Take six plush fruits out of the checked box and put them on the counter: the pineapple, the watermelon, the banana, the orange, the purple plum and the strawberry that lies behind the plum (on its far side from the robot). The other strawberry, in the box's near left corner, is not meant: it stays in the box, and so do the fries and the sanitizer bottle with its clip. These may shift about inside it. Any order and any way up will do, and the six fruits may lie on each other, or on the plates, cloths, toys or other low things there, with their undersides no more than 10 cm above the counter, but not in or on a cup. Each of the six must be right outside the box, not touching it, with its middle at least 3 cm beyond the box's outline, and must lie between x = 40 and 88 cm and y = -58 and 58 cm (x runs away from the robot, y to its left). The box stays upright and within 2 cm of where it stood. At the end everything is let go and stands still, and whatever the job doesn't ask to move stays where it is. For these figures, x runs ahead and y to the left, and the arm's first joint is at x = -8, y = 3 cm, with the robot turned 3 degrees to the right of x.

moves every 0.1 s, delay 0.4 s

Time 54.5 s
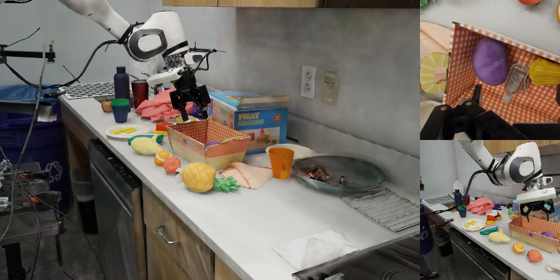C518 R492592582527596492425526561084e365484570

R508502505500498497500
R507503503500498497500
R506504502
R505504501
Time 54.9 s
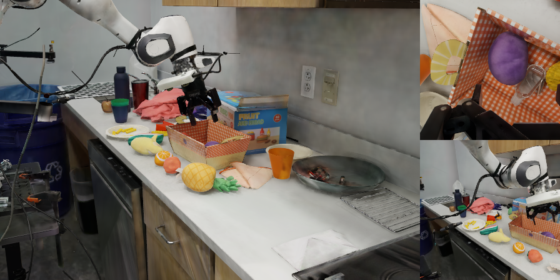C518 R498594581529595491420529552084e370488571

R503503500
hold
hold
R500498500
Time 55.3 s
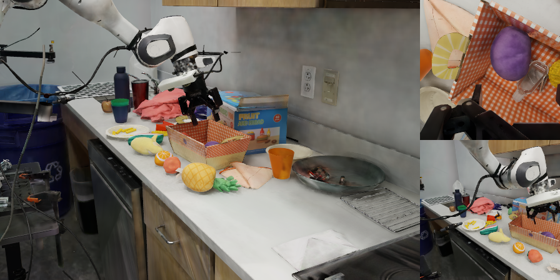C518 R499594582531595491420531551084e370489571

hold
hold
hold
hold
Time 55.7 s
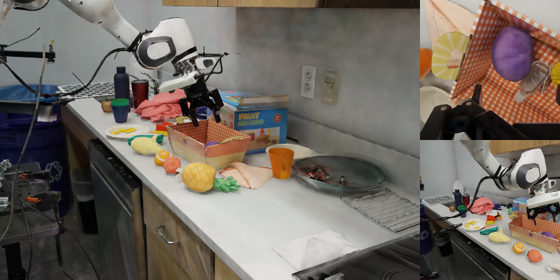C518 R500595582532594491420531551084e371489571

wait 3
R503509498497496503500
R507519497495492505500
R509529495494491506500
R511536493494492505500
R511539492496495504500
R511538493497497503500
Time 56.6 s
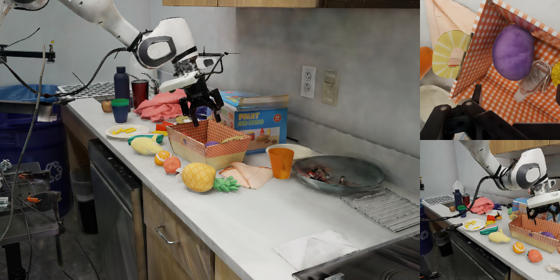C518 R500595582531595491418531549084e371490571

R511534495
R511529496
R507519497
R503511497
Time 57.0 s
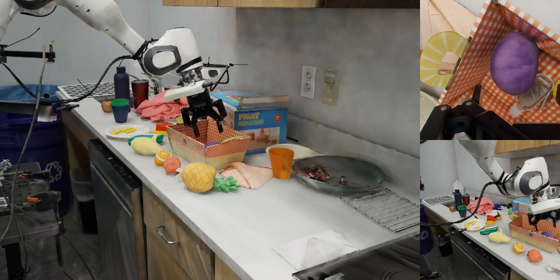C518 R501606579527596489413529541084e377495572

R501504499
hold
hold
hold
